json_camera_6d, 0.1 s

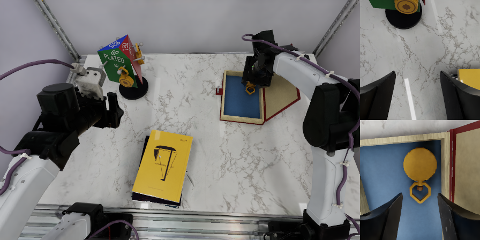R 294 -147 812, 16 -2 99, 97 18 -15, 52. L -213 -34 615, 22 -46 86, 97 19 -15, 66. Camera 704, -5 -48 -87
{"right": {"position": [0.294, -0.147, 0.812], "rotation": [0.176, -0.983, -0.050, 0.971, 0.182, -0.153], "gripper": 0.052}, "left": {"position": [-0.213, -0.034, 0.615], "rotation": [0.092, -0.867, -0.490, 0.970, 0.188, -0.151], "gripper": 0.066}}

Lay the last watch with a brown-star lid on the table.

{"right": {"position": [0.295, -0.135, 0.831], "rotation": [0.176, -0.984, -0.040, 0.971, 0.180, -0.157], "gripper": 0.051}, "left": {"position": [-0.205, 0.023, 0.622], "rotation": [0.212, -0.898, -0.385, 0.923, 0.313, -0.222], "gripper": 0.066}}
